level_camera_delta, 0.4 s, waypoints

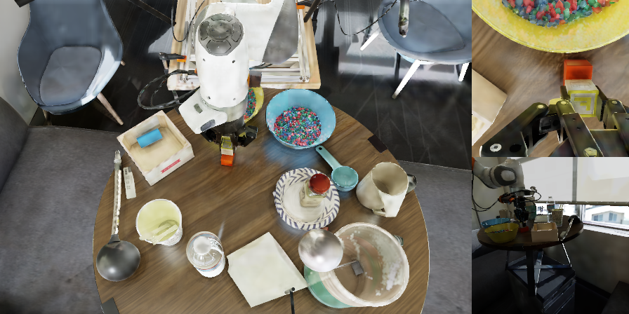R -22 671 366, 0 100 0, 98 0 -17, 29. Camera 719, 0 89 45, 100 0 0

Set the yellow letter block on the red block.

R500498500501500500537
